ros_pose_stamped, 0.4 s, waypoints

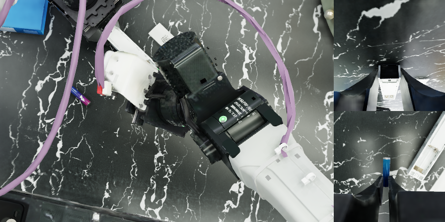R 234 31 66, 2 62 -79, 100 -7 -3, 9. L 359 143 15, -5 -11 -99, 85 -53 1, 28. Camera 143 -9 767, 13 3 -99, 22 -98 0
right_pose: {position: {x: 0.2337, y: 0.0313, z: 0.0659}, orientation: {x: -0.694, y: -0.641, z: -0.230, w: 0.231}}
right_gripper: {position: 0.0091}
left_pose: {position: {x: 0.3588, y: 0.1434, z: 0.0149}, orientation: {x: 0.872, y: 0.485, z: -0.050, w: 0.035}}
left_gripper: {position: 0.0284}

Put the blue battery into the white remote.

right_pose: {position: {x: 0.2615, y: 0.0231, z: 0.0672}, orientation: {x: -0.790, y: -0.546, z: -0.223, w: 0.167}}
right_gripper: {position: 0.0000}
left_pose: {position: {x: 0.3539, y: 0.1507, z: -0.0021}, orientation: {x: 0.872, y: 0.486, z: -0.051, w: 0.009}}
left_gripper: {position: 0.0241}
